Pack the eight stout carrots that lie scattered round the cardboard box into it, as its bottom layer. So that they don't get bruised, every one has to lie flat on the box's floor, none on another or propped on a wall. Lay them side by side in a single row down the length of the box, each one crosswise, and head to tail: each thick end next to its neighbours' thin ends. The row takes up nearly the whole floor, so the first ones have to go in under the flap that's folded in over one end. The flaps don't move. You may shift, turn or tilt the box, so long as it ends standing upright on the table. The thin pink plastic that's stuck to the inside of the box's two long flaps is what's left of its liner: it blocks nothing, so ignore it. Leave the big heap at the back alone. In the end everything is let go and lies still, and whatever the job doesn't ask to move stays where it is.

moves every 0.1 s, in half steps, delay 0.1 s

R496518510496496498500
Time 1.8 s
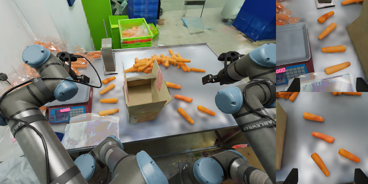C550 R598628367500587548600501497088 L420629369501588548600501497088

R486570539488486493500
R475646571475472485500
R470718585463458480500
R473768571455450480500
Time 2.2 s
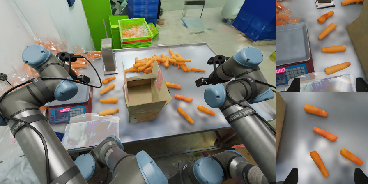C550 R595645375500592540599496509088 L420629369501588548600501497088

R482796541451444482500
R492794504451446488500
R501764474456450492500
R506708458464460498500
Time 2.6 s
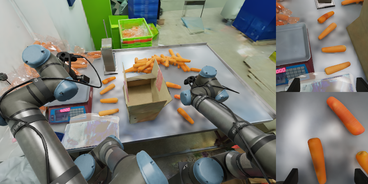C550 R592697382502599511590494544088 L420629369501588548600501497088

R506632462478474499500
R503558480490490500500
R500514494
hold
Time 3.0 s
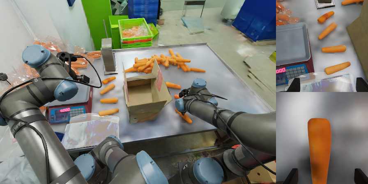C550 R593719376502600498582500557088 L420629369501588548600501497088

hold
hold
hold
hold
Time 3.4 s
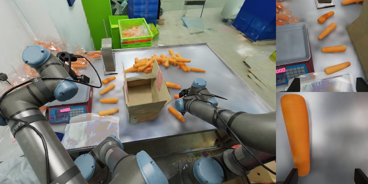C550 R593719376502600498582500557088 L420629369501588548600501497088

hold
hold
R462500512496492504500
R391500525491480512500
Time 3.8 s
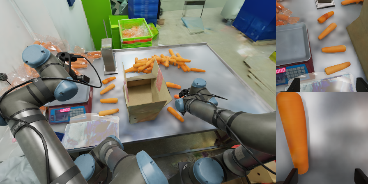C550 R592719377502600497582500557088 L420629369501588548600501497088

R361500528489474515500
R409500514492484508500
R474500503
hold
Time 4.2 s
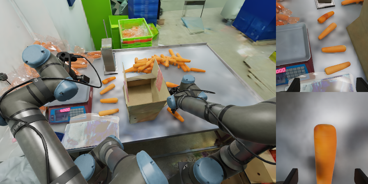C550 R574719380496600492574509566088 L420629369501588548600501497088

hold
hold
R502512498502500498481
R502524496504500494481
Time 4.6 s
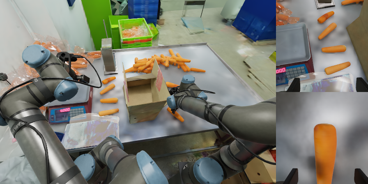C550 R574719380496600492575508566087 L420629369501588548600501497088

R502534494504500492482
R500534496504502492500
R502534496504502494500
R500534494506500494500
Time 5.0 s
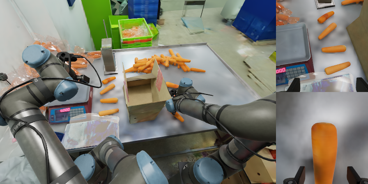C550 R575725380501600494575503566069 L420629369501588548600501497088

R502526494504500494500
R500520496
R502514498
R500510498500500500460
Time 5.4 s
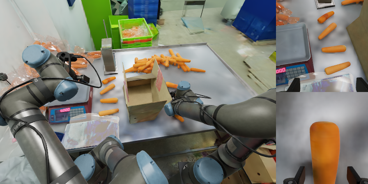C550 R575729379504600496576500566069 L420629369501588548600501497088

R500504498500500500460
R500502500500500500460
R500502500500500500460
R500502500500500500461
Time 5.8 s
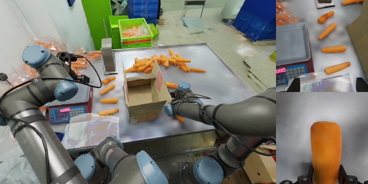C550 R575730379504600496576500566039 L420629369501588548600501497088

R502496498500500500461
R500498498500500500461
R500496498
hold
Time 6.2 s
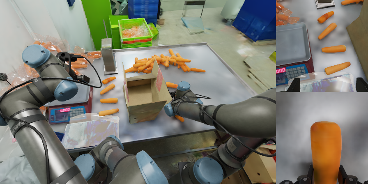C550 R575729379504600496576500566039 L420629369501588548600501497088

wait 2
R500480500
R500460500
R504424502
R506404502
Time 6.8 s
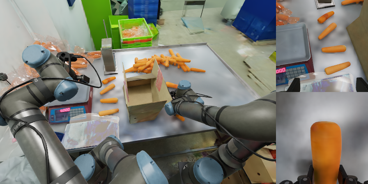C550 R575725378504600496576500566039 L420629369501588548600501497088

R512392503500516500490
R514394503498532500490
R516408503498544500490
R514418503498544500490
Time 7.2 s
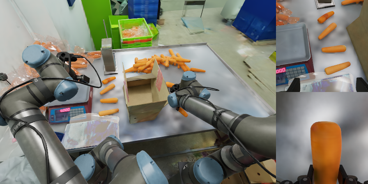C550 R577706379503600495583500556039 L420629369501588548600501497088

R514426501498544500490
R514426503496544500490
R510426502496544500490
R506426502496544500490
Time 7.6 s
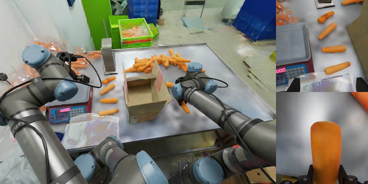C550 R580692379502600492595501530039 L420629369501588548600501497088

R498424500498544500490
R494426500498544500490
R486428499498544500490
R480428499498544500490
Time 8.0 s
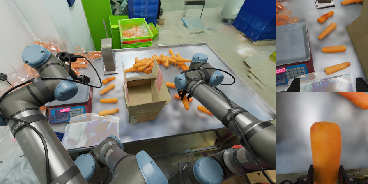C550 R579679379499599490600501502039 L420629369501588548600501497088

R470430497498546500490
R464434498498544500490
R456440496496544500490
R452442496496544500490
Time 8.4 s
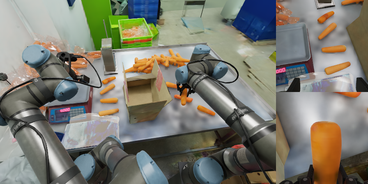C550 R574666378496599489597501474039 L420629369501588548600501497088

R446448494496544500490
R444450495498544500490
R442454495498544500490
R440454495498546500490
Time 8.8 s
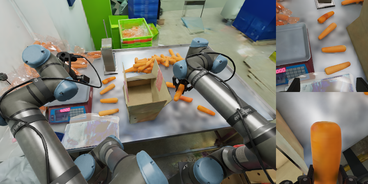C550 R564657377493599488585500448039 L420629369501588548600501497088

R440456495498544500490
R438456495498544500490
R440456495496544500490
R438456495496544500490
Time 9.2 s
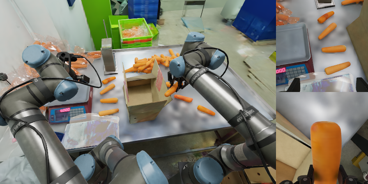C550 R553649376490599489567499426039 L420629369501588548600501497088

R440456495496544500490
R438458495498544500490
R440458495498544500490
R438458493498544500490
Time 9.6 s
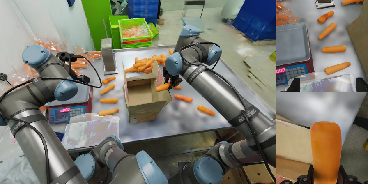C550 R542641375487599490543497410039 L420629369501588548600501497088

R444458495498540500490
R448464494496538500490
R462472498498528500490
R470480499498522500490
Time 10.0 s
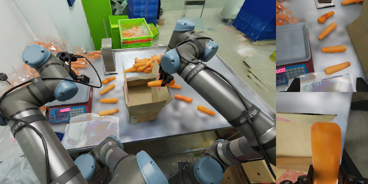C550 R531634374485599492519495402039 L420629369501588548600501497088

R486490501500510500490
R494496500
hold
hold
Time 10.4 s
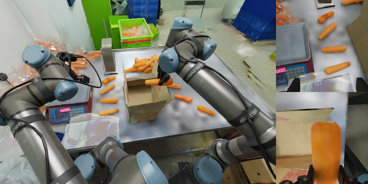C550 R529632373484598493512495401039 L420629369501588548600501497088

R492512510
R472544537498504498490
R447594572498508496490
R424648601496512494490
R415692614496514492490
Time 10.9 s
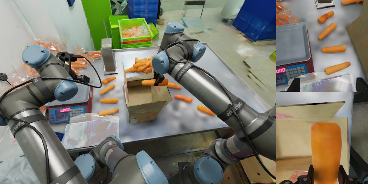C550 R522643382485599493509494401039 L420629369501588548600501497088

R415726614494516490490
R424748601494518490490
R440756585496518490490
R455746562496516492490
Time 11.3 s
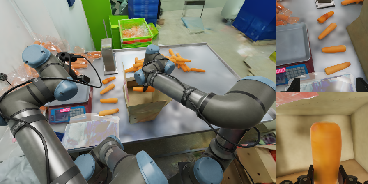C550 R508684402490599491498490400039 L420629369501588548600501497088

R472718541498514492490
R483672523498512494490
R492610510498508496490
R498550504
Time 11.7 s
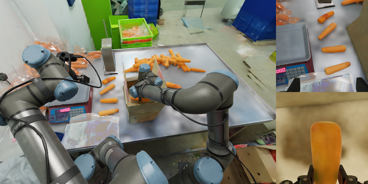C550 R502721409493599490489489401039 L420629369501588548600501497088

R500514500
hold
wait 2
R502514500
R500526500
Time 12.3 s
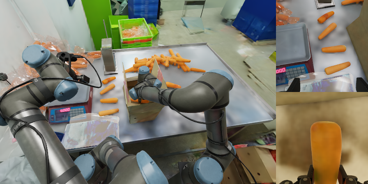C550 R502724410493599489488489401039 L420629369501588548600501497088

R500528500
R500516500500500500514
R502506500500500500506
R500502500500500500506
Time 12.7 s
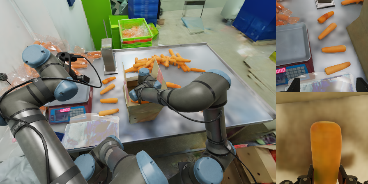C550 R502728410493599489488489401042 L420629369501588548600501497088

hold
hold
hold
hold
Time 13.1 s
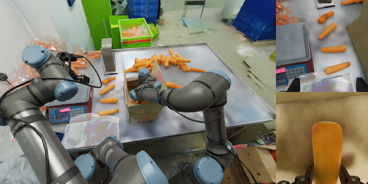C550 R502728410493599489488489401045 L420629369501588548600501497088

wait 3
R500480502
R502462504
R510428498
R518406493
R531388481
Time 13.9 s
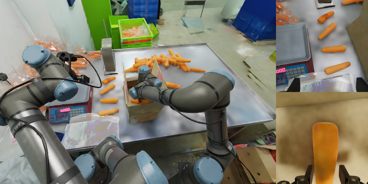C550 R503721409493599489488488401045 L420629369501588548600501497088

R539386472502498500500
R548388460504498502500
R552390456
R554392454504498502500
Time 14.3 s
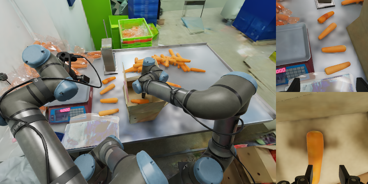C550 R510700404493599490489490401045 L420629369501588548600501497088

R552392456
R554394454504498502500
R554394454504498502500
R554394454506498502500
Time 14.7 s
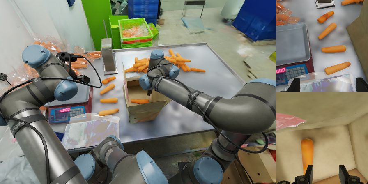C550 R520681396492599492490492401045 L420629369501588548600501497088

R554394454
R556392455504498502500
R554392454
R556396451504498502500
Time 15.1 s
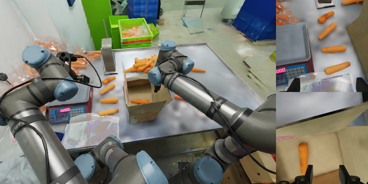C550 R529662387492599495492494401045 L420629369501588548600501497088

R558398449504498502500
R564402447
R566404445504498502500
R569410441504498502500
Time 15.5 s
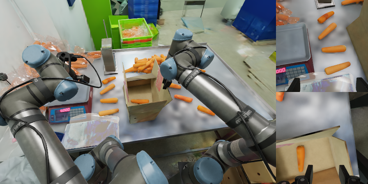C550 R540643378491599496493496400045 L420629369501588548600501497088

R571414439506498502500
R575418435504498502523
R575420435504498502523
R571430437502498502522
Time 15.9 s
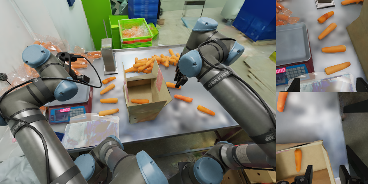C550 R553628367490599499494498400053 L420629369501588548600501497088

R566436443504498502509
R550454456
R539464466
R519484483
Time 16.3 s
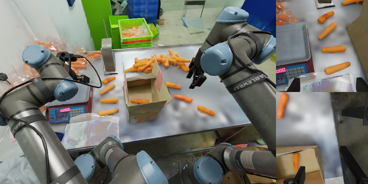C550 R564617357489599501495500400068 L420629369501588548600501497088

R510492492
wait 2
R496502510
R488516543500502502500
R476534593500506502500
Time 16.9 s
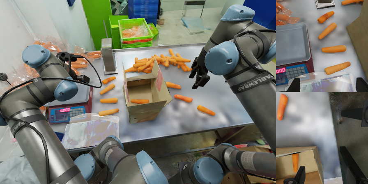C550 R565616357488599501495500400068 L420629369501588548600501497088

R468560642500510502500
R468588680500510502500
R477618707500512504500
R494650724500514504500
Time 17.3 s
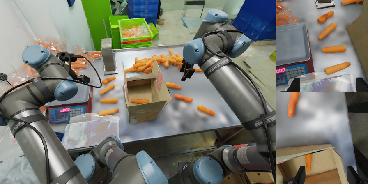C550 R560629384487599502489500401068 L420629369501588548600501497088

R512680732500516504500
R534708723500514504500
R555726706500514506500
R570736679500514506500
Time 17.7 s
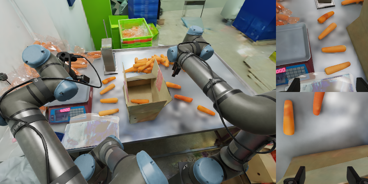C550 R563662425484599503480500402068 L420629369501588548600501497088

R581732647500514504500
R581718614500512502500
R576690583500510502500
R559646555500508502500
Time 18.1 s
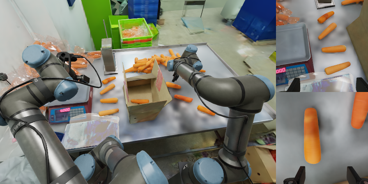C550 R577704451482598505472500404068 L420629369501588548600501497088

R537592530
R517540511
R504510502
hold
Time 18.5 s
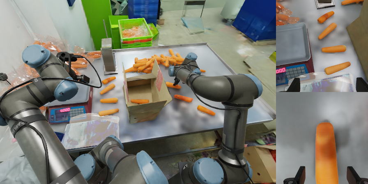C550 R584719457482598506469500405068 L420629369501588548600501497088

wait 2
R498512500500498502500
R496524500500496502500
R494534500500494500500
R494534498
R494534498500494500500
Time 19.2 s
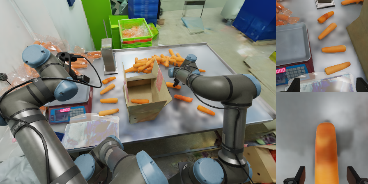C550 R583723457481598505472500404068 L420629369501588548600501497088

R494536498
R494528498500494500500
R496520498
R496516498
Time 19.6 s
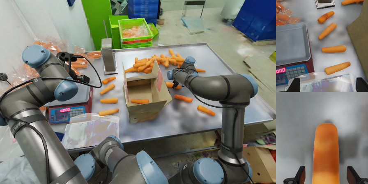C550 R582728457481598505474500403068 L420629369501588548600501497088

R498512500500500500460
R498508500500500500460
R498502500500500500460
R498502500500500500460
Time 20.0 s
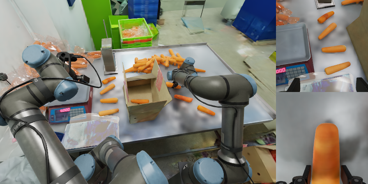C550 R582730457481598505475500403047 L420629369501588548600501497088

R498502498498500500460
R498502498498500500460
R498502498498500500460
R500502500
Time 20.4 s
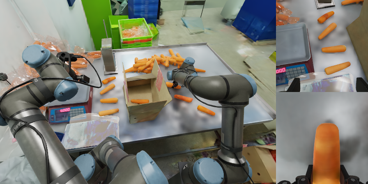C550 R582730457481598505475500403043 L420629369501588548600501497088

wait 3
R498484500
R498466500
R496428496
R494400496
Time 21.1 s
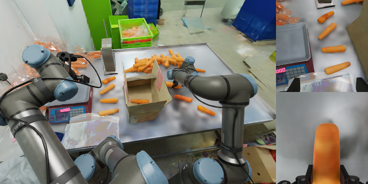C550 R582727456481598504475499403043 L420629369501588548600501497088

R489378488502498500490
R485374485502494500490
R483370479500490498490
R481370477500488498490
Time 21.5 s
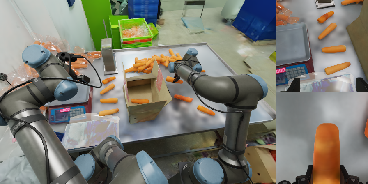C550 R580706453481598503477499403043 L420629369501588548600501497088

R479372475500488498490
R479372473500488500490
R473374467500488500490
R470378461500488500490
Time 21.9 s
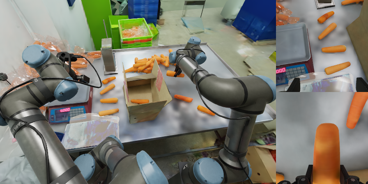C550 R576684448482598501484498401043 L420629369501588548600501497088

R462384450500488500490
R458388446500488500490
R451396434500486500490
R447404430500486500490
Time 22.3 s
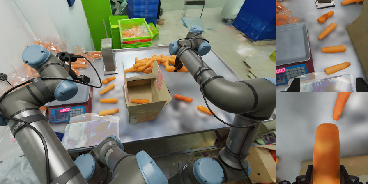C550 R569663439482598499492497400043 L420629369501588548600501497088

R442412423498488498490
R440420421498488498490
R440422419500488498490
R440422417500488500490
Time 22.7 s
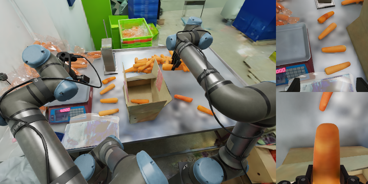C550 R558648425483598496500496400043 L420629369501588548600501497088

R438424415500488500490
R438424415498488500490
R442428423500488500490
R447434430498490500490
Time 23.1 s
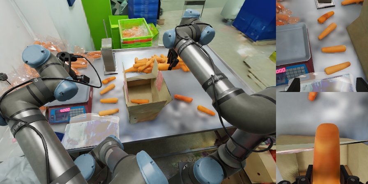C550 R547635410483598494508495400043 L420629369501588548600501497088

R462450448500492500490
R472460461
R487480481
R494488492
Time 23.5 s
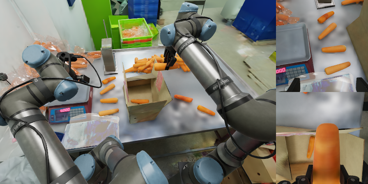C550 R540627401484598492512494401043 L420629369501588548600501497088

R500496500
R500496500
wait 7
R488520507498498500490
R455578520494492498490
